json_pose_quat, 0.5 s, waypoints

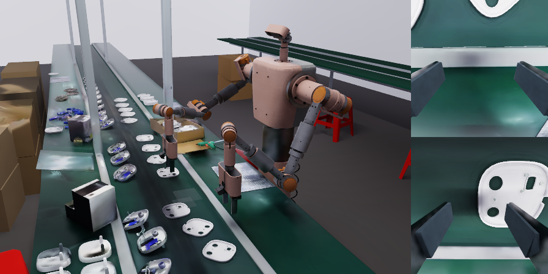R 548 -106 37, 0 0 -100, 1 -100 0, 58. L 448 410 77, -2 1 -100, -2 -100 -1, 78. Camera 991 1612 843, -32 -88 -34, -94 34 0
{"right": {"position": [0.548, -0.106, 0.037], "rotation": [0.000, 1.000, 0.004, -0.001], "gripper": 0.058}, "left": {"position": [0.448, 0.410, 0.077], "rotation": [0.005, -1.000, 0.008, 0.010], "gripper": 0.078}}

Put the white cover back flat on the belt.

{"right": {"position": [0.550, -0.106, 0.041], "rotation": [0.000, 1.000, 0.001, 0.000], "gripper": 0.078}, "left": {"position": [0.446, 0.411, 0.076], "rotation": [0.005, -1.000, 0.008, 0.011]}}
